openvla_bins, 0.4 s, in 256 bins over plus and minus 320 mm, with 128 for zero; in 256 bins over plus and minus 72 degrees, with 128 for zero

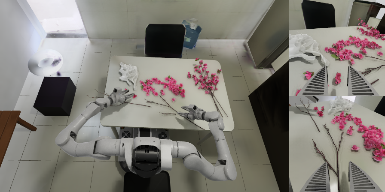R 308 124 1404, -52 -8 85, 61 -73 31, 55. L -122 -29 1460, 60 -27 76, 77 46 -44, 55. Camera 1367, 2 -49 -87

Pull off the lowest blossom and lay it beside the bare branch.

done
